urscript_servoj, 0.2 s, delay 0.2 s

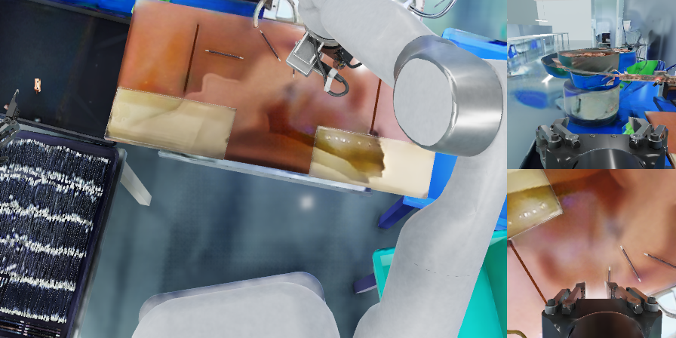R joints -109 -75 42 87 33 16 -41, 551 -262 48, 13 -13 -98, 69 72 0, 28. L joints 76 -45 -49 -121 -50 34 6, 541 326 154, 93 -25 -27, -26 -96 -1, 88. Camera 85 -47 1136, 25 -4 -97, -15 -99 0
servoj([-1.9038, -1.3066, 0.7254, 1.5203, 0.5838, 0.2731, -0.7069]) # right
rq_move(173) # right
servoj([1.3235, -0.7779, -0.8593, -2.1076, -0.8683, 0.6002, 0.1068]) # left
rq_move(0) # left

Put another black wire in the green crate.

servoj([-1.9530, -1.2849, 0.7935, 1.4598, 0.5584, 0.2502, -0.7569]) # right
rq_move(172) # right
